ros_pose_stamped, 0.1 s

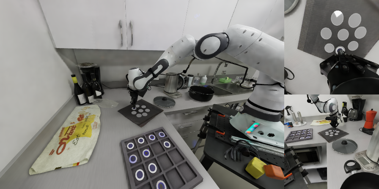R 725 135 29, -1 0 -100, -27 96 0, 0. Camera 299 654 498, 49 -74 -46, -83 -56 2
pose: {position: {x: 0.7245, y: 0.1350, z: 0.0292}, orientation: {x: 0.135, y: -0.991, z: 0.002, w: 0.003}}
gripper: {position: 0.0005}

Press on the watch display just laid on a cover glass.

pose: {position: {x: 0.7257, y: 0.1369, z: 0.0174}, orientation: {x: 0.131, y: -0.991, z: 0.001, w: 0.001}}
gripper: {position: 0.0000}
